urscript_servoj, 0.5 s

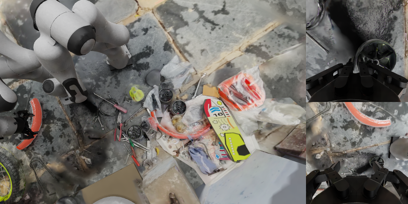R joints 1 -41 -1 -153 0 112 45, 329 -248 317, 0 0 -100, -100 -1 0, 85. L joints -6 9 -52 -159 21 163 -124, 170 -89 58, -2 0 -100, 3 -100 0, 8. Camera 467 375 1170, -8 2 -100, 29 96 0
servoj([0.0112, -0.7145, -0.0166, -2.6766, -0.0074, 1.9588, 0.7840]) # right
rq_move(0) # right
servoj([-0.1088, 0.1615, -0.9000, -2.7678, 0.3750, 2.8391, -2.1727]) # left
rq_move(230) # left

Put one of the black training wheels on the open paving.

servoj([-0.2279, 0.2772, -0.7477, -2.7266, 0.5394, 2.8615, -2.3022]) # left
rq_move(254) # left
